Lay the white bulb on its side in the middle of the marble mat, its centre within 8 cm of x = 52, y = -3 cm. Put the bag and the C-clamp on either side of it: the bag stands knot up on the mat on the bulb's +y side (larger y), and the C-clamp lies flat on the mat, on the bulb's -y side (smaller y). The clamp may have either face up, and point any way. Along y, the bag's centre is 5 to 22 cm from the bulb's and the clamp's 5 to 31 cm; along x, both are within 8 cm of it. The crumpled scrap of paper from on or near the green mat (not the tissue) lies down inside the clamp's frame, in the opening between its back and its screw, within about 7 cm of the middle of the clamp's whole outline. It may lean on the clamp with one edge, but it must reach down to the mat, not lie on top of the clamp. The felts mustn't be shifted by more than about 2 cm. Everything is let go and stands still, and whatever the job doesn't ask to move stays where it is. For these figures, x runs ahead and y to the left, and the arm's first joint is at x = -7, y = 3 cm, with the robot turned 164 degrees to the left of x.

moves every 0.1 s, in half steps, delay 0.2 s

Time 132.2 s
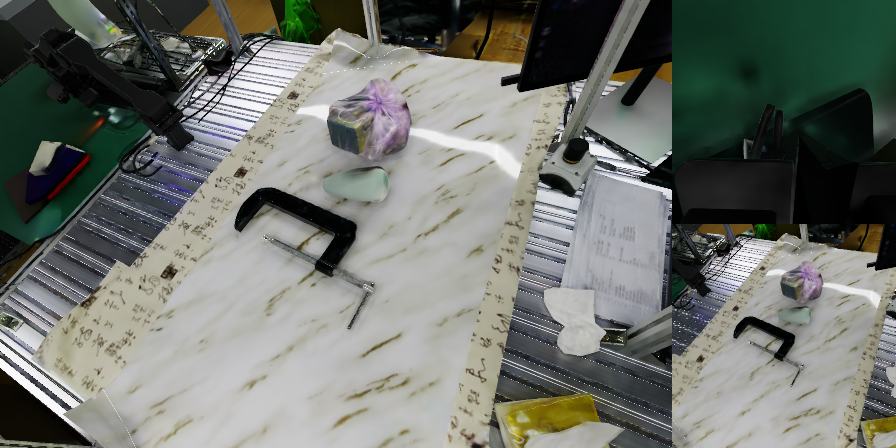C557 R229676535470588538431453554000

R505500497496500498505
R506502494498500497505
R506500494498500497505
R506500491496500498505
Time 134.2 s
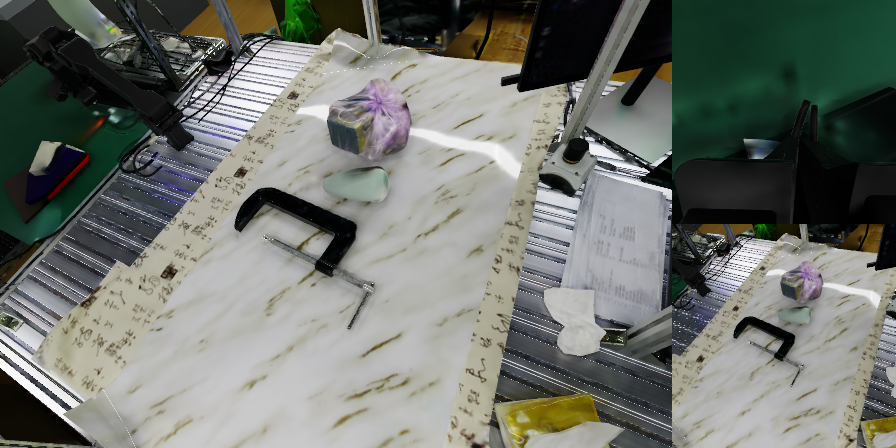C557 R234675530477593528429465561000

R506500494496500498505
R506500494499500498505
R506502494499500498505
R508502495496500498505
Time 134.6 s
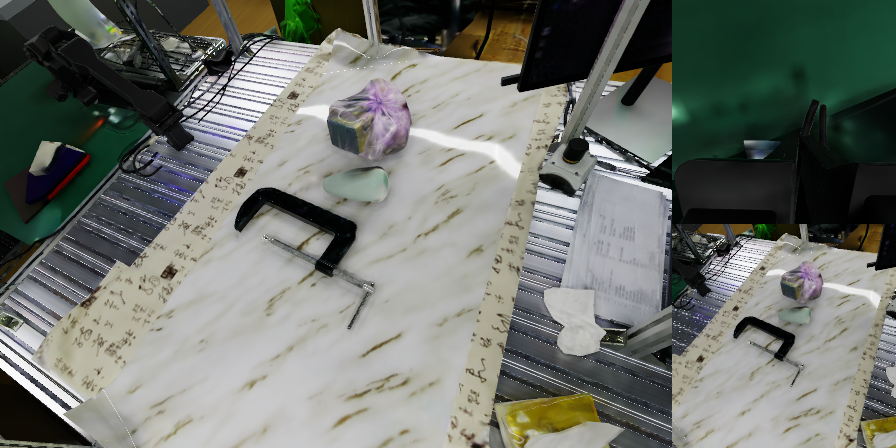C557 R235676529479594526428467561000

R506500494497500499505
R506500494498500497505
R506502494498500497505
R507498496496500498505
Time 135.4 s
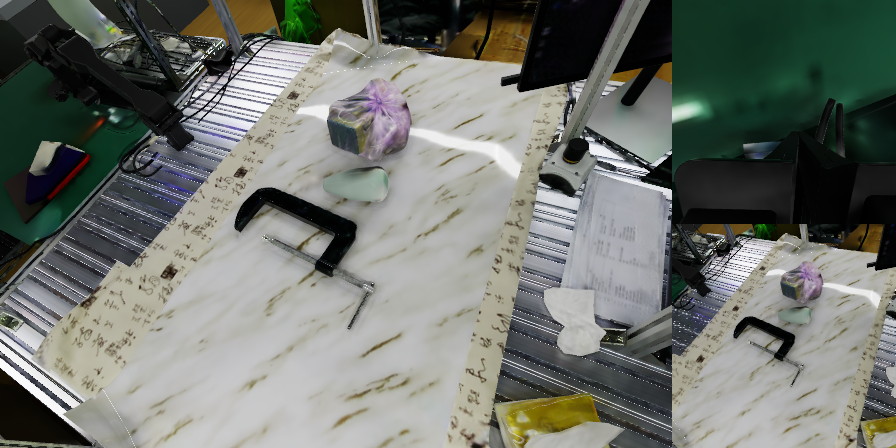C557 R237675527482596523427471562000

R500502500500500500505
R500500500500500500505
R502502499500500500505
R500502500500500500505
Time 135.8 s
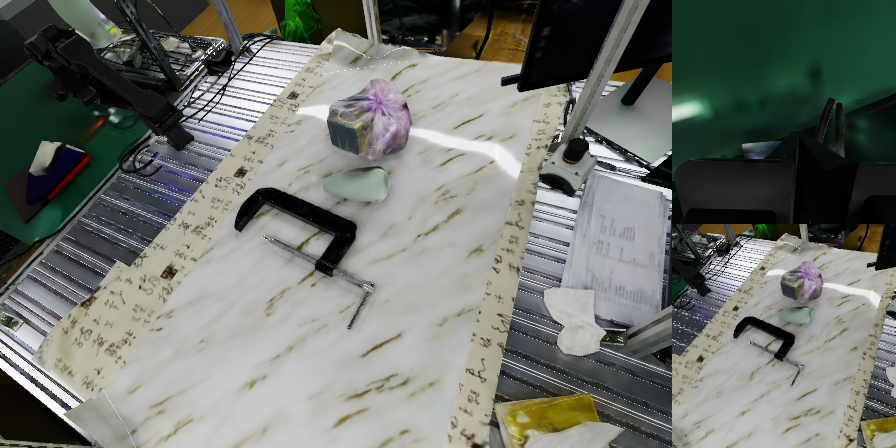C557 R238675527482596523427471562000

R498500501500500500505
R500498500500500500505
R499500498500500500505
R500502500500500500505
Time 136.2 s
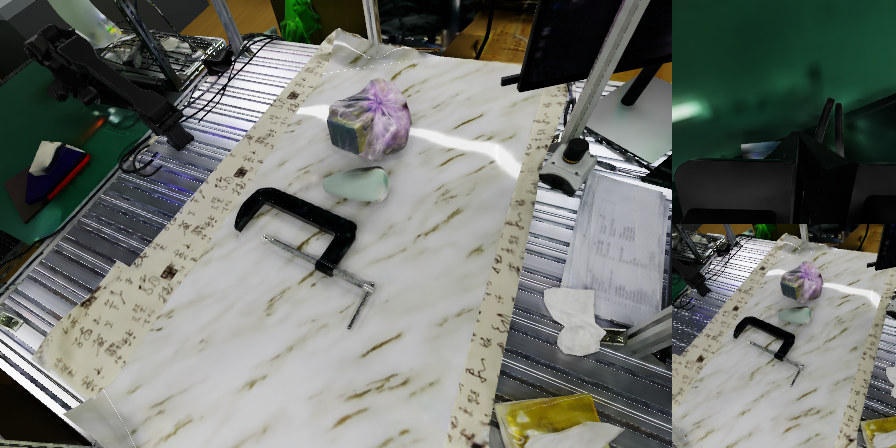C557 R238676527482596523427471562000

R498500501500500500505
R500500500500500500505
R500498500500500500505
R502500499500500500505
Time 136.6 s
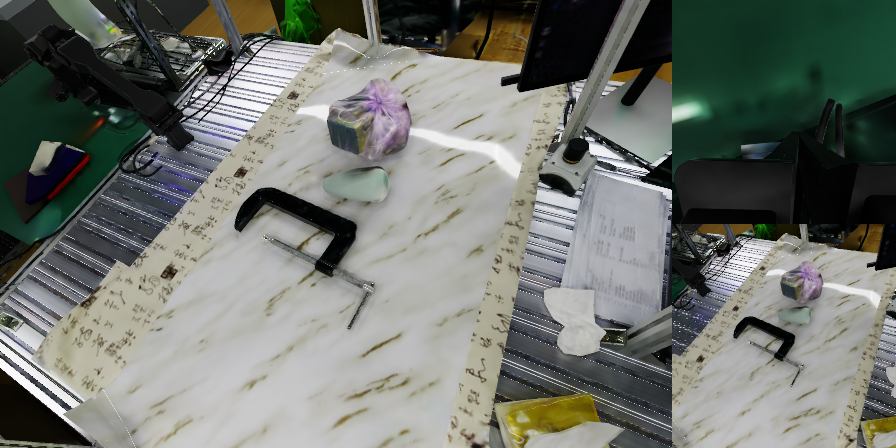C557 R237676527482596523427471562000

R501496502500500500505
R497494499500500500505
R496490500500500500505
R498490501500500500505
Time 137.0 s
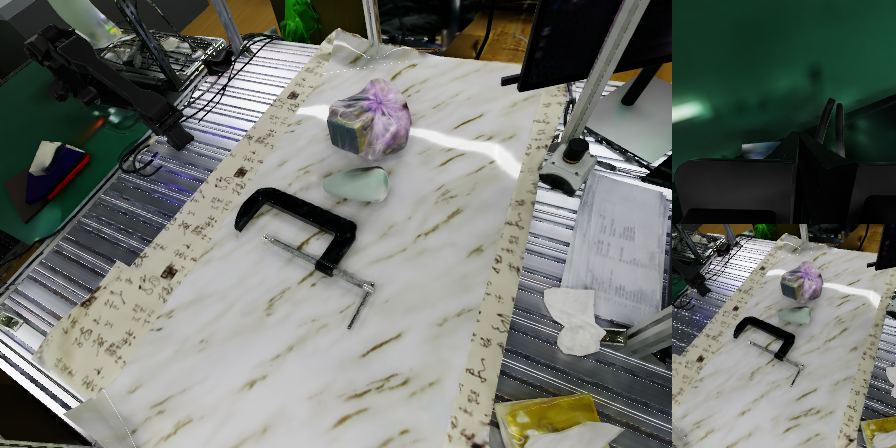C557 R237675527482596523427471562000

R498492501500500500505
R500492500500500500505
R502492496500500500505
R502492496500500500505
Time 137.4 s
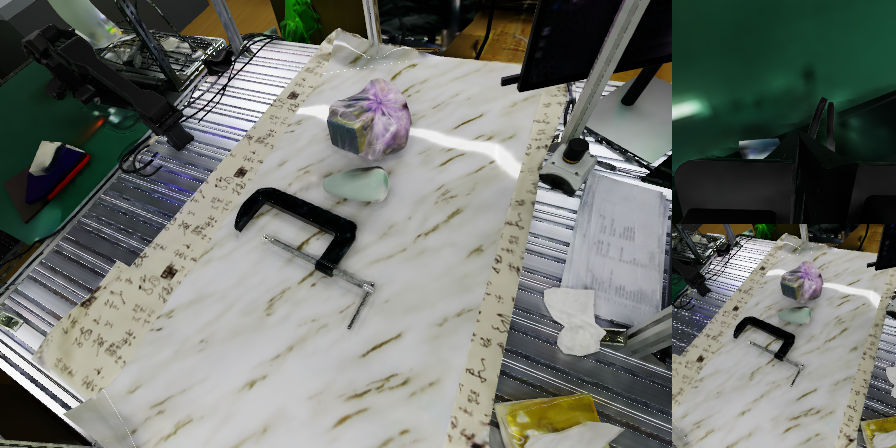C557 R237674527482596523427471562000

R502492496500498500505
R503492498498500501505
R503492498499500498505
R505496497497498499525
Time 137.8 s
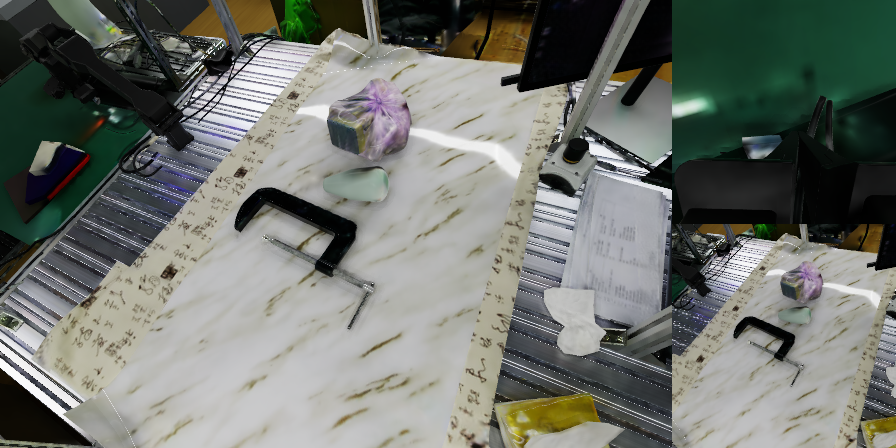C557 R237672527482596523427471562000

R508498497496498498525
R510500496496498498512
R508498497496498498500
R508500497496498498500
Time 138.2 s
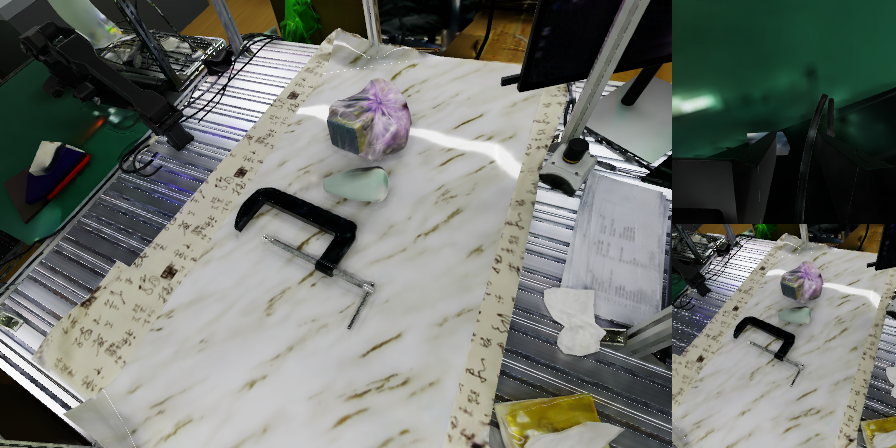C557 R239671526483596521427473562027

R508498497497498499500
R510498496496498500527
R508500495494498499527
R508498495496498498514
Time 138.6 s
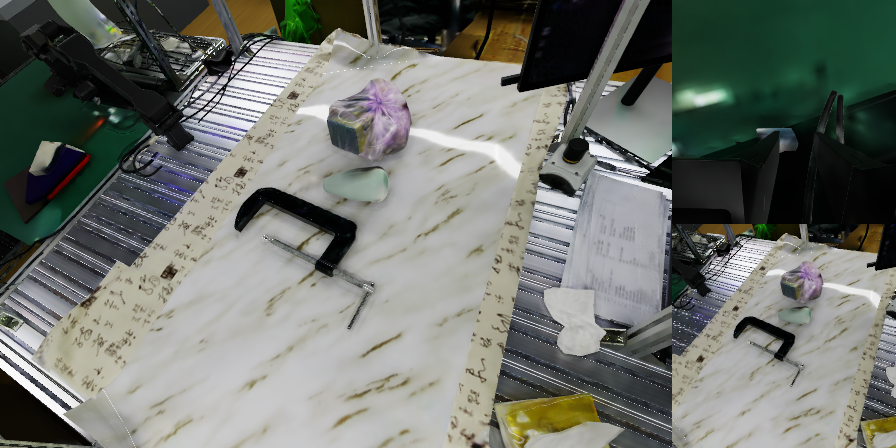C557 R240671526484597518426476562031

R508500495496496498500
R507500496
R508500495496498498500
R508500495
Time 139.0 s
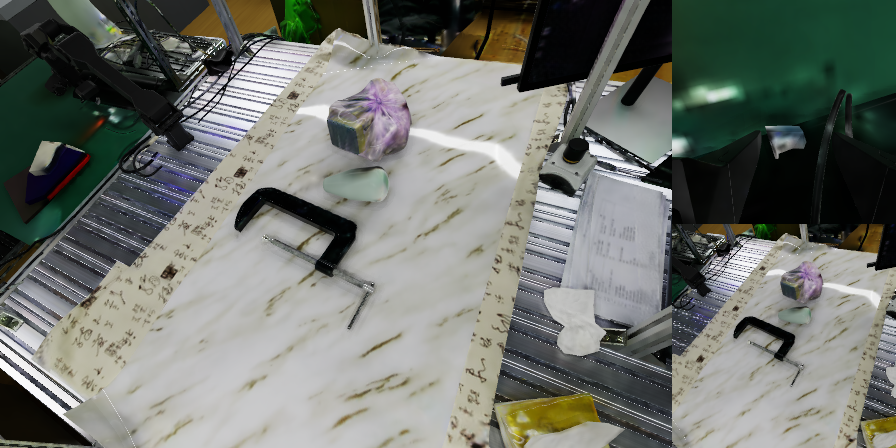C557 R242671525484598515424478562052

R503502498
R502508499
R500508500
R502510499
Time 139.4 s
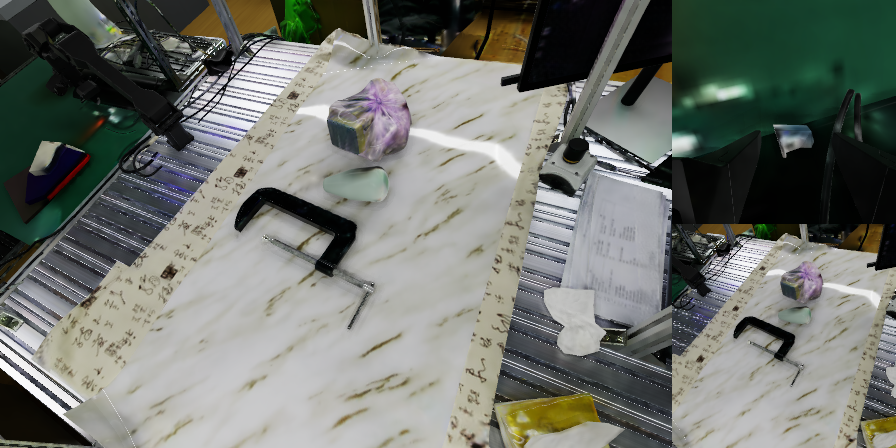C557 R243671524485598514424480562052

R500508500
R500510500
R500508500
R500510500
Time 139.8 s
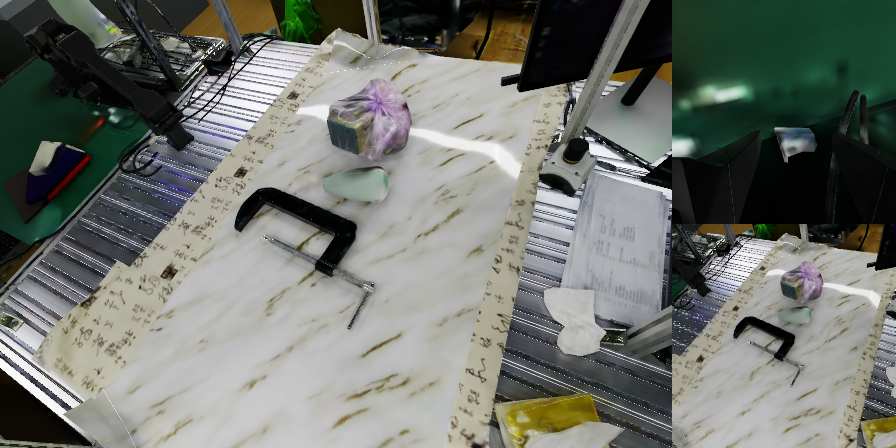C557 R243673524485598514424480562052

R500508500
R502508499
R500508500
R502510499
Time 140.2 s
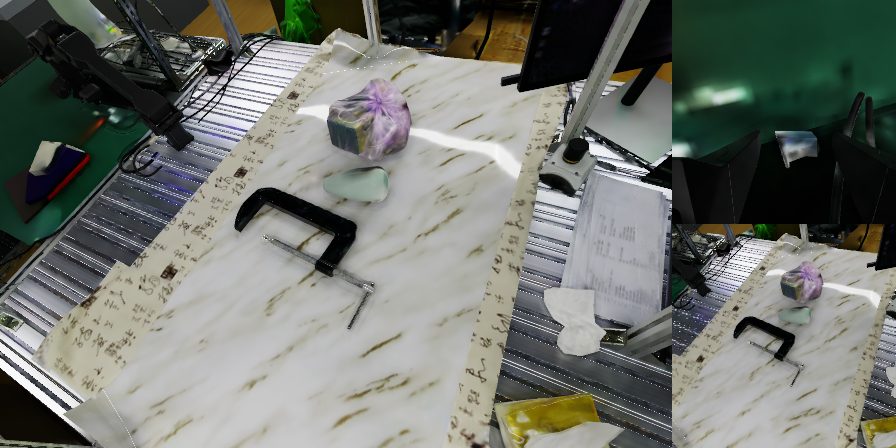C557 R243674524485598514424480562052

R500508500
R500510500
R500510500
R500500500
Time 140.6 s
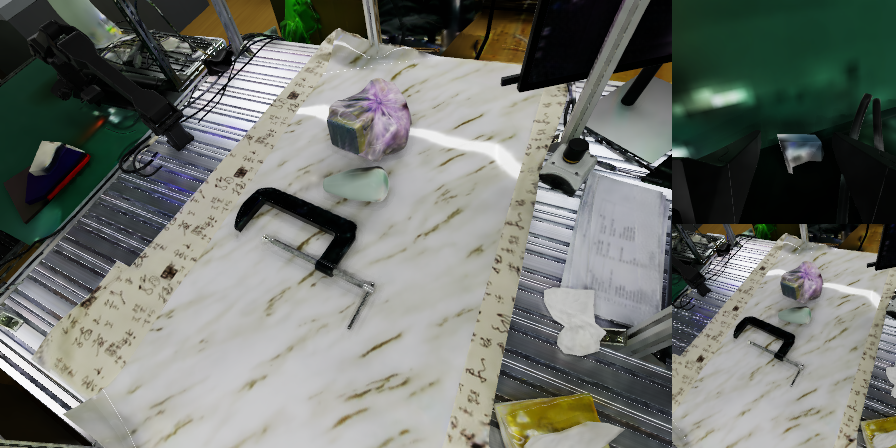C557 R243676524485598514424480562052

R500500500
R500500500
hold
R502504499
R502502499498500497495
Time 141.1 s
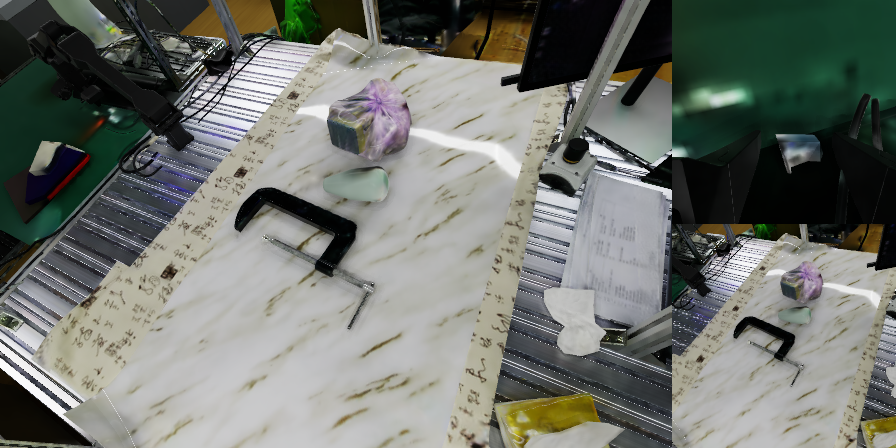C557 R243676524485598514424479562052

R503502501494500494495
R501502502495500496495
R501504502499500498495
R500504500500498500495
R500502500500498500495
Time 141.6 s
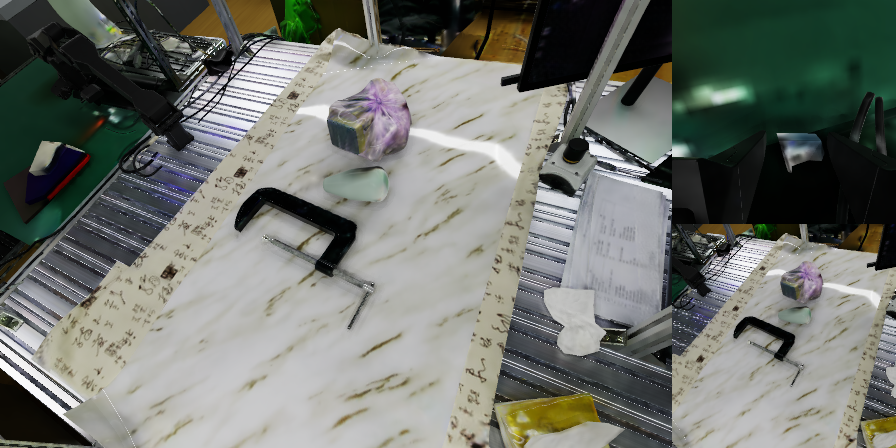C557 R243676524487599511424483562045

R500502500500500500495
hold
hold
hold
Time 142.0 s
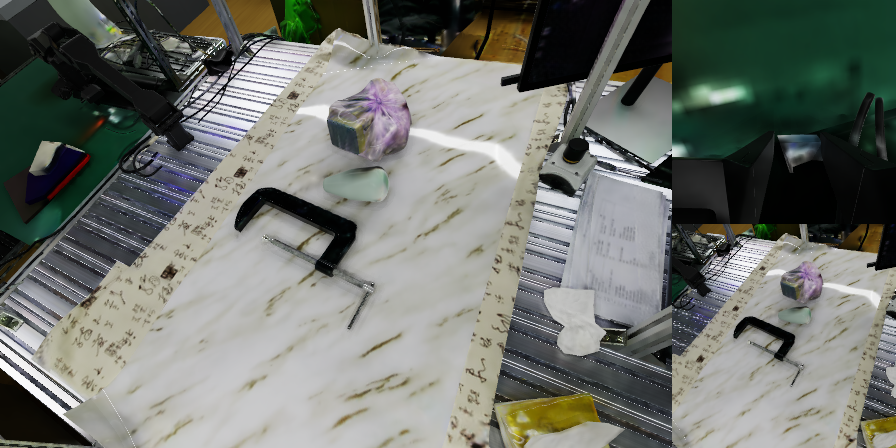C557 R243676524487598512423482561033

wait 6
R500502500
R500502500500500500496
R502500499
R498500494
R497500492
R496498486
